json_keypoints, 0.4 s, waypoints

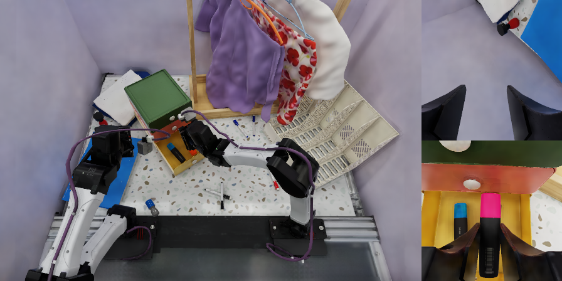R 337 106 114, 73 53 -44, 59 -81 0, 27. L 248 353 261, 82 20 -54, -55 1 -83, 55. Camera -167 11 968, 49 0 -87, 0 -100 0
{"right": {"points": [249.4, 43.0, 167.2, 322.8, 125.3, 114.3, 350.3, 87.6, 114.4]}, "left": {"points": [150.5, 328.8, 325.9, 227.7, 353.7, 229.8, 269.3, 352.6, 292.4]}}

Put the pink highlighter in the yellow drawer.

{"right": {"points": [246.4, 48.8, 149.6, 328.6, 118.9, 96.4, 340.1, 102.6, 96.5]}, "left": {"points": [150.3, 328.2, 325.4, 227.6, 353.4, 229.3, 269.2, 352.8, 292.4]}}
